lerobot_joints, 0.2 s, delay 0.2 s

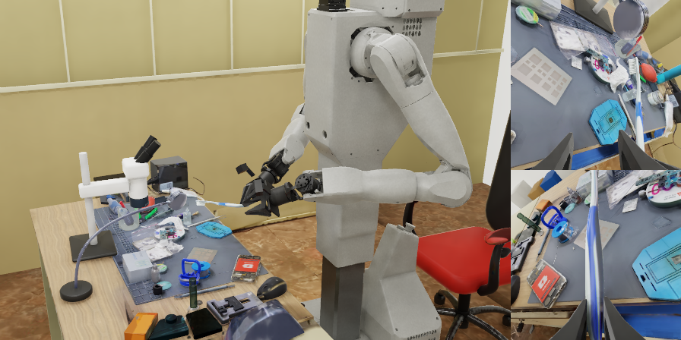R joints 17 -37 40 118 -58 1 -25, 381 -43 111, 81 42 -41, 15 -82 -55, 13. L joints -25 23 -12 -122 58 29 -8, 424 98 162, 72 -54 -43, -18 -75 63, 36. Torso joints -240. Camera 1051 1681 908, -36 -87 -34, -92 38 0
{"right_j1.pos": 16.7, "right_j2.pos": -37.1, "right_j3.pos": 40.0, "right_j4.pos": 117.9, "right_j5.pos": -57.9, "right_j6.pos": 1.3, "right_j7.pos": -24.7, "right_grip.pos": 15, "left_j1.pos": -24.9, "left_j2.pos": 23.1, "left_j3.pos": -12.5, "left_j4.pos": -121.5, "left_j5.pos": 58.0, "left_j6.pos": 29.4, "left_j7.pos": -7.9, "left_grip.pos": 40, "t1.pos": -240.0}

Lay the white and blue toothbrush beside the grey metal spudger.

{"right_j1.pos": 16.3, "right_j2.pos": -32.4, "right_j3.pos": 41.0, "right_j4.pos": 115.4, "right_j5.pos": -56.7, "right_j6.pos": 2.8, "right_j7.pos": -22.1, "right_grip.pos": 8, "left_j1.pos": -24.5, "left_j2.pos": 21.4, "left_j3.pos": -14.5, "left_j4.pos": -119.7, "left_j5.pos": 58.7, "left_j6.pos": 28.5, "left_j7.pos": -6.2, "left_grip.pos": 41, "t1.pos": -240.0}
